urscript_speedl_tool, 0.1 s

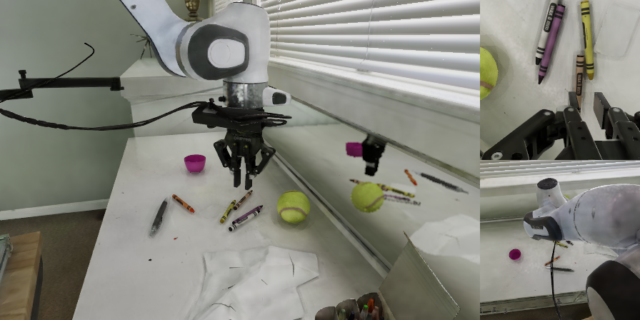R 7 298 615, -2 100 0, -90 -1 44, 24. Camera 344, 0 37 93, 100 0 0

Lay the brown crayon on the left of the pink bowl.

speedl(in_tool([0.001, -0.001, 0.035, 0.00, 0.00, 0.00]), a=5)
rq_move(185)
